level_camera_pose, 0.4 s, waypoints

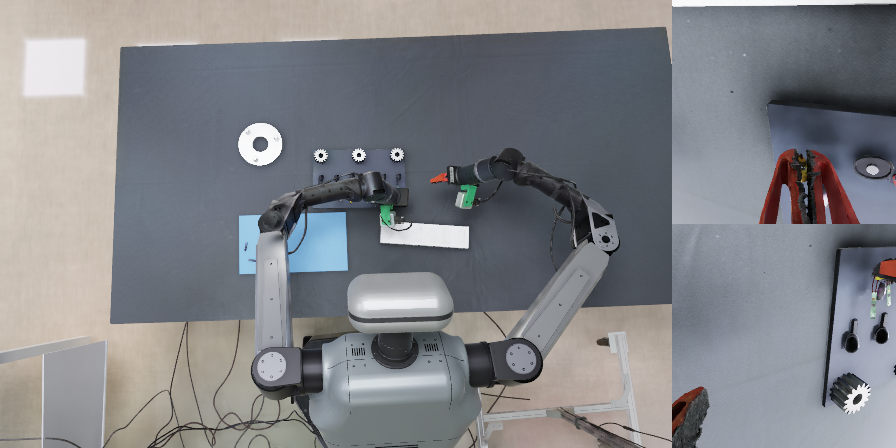R 321 1374 311, -49 87 -1, -87 -49 -2, 84. L 188 1444 269, 39 92 2, -92 39 9, 3. Camera 1482, 0 99 13, 100 0 0
R580844328451587499413451498084 L547861317539592502408539509003

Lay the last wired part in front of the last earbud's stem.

R582843327451587499413451498084 L548862317540592502409540510000
